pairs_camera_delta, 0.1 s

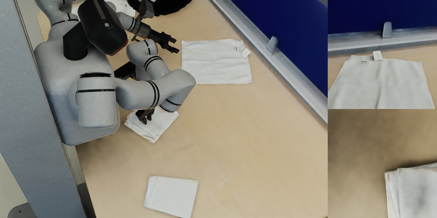R -63 37 1333, -1 67 74, 66 -56 51, 20. L 42 -267 1513, 82 30 48, 14 72 -68, 64. Camera 1082, 0 -67 -74

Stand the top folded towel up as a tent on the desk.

R: position x=-12 y=+4 z=+6 rotation rx=+0.0 ry=-1.1 rz=-1.2 grip=+1
